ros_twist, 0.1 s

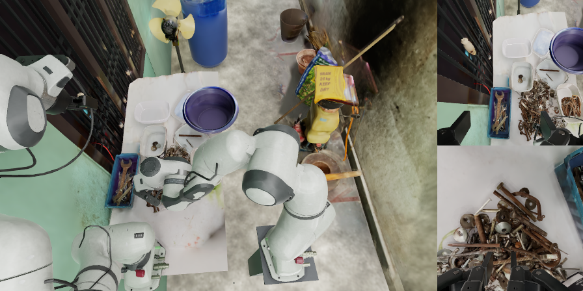R 261 209 118, 14 11 -98, 53 83 17, 26. L 344 350 616, 45 -1 -89, -4 -100 -1, 88. Camera -141 -42 1197, 49 -2 -87, -7 -100 -2

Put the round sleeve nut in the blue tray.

right_twist: {linear: {x: -0.041, y: -0.269, z: -0.025}, angular: {x: -0.49, y: -0.17, z: 0.16}}
right_gripper: {position: 0.025}
left_twist: {linear: {x: 0.000, y: 0.000, z: 0.000}, angular: {x: 0.00, y: 0.00, z: 0.00}}
left_gripper: {position: 0.088}
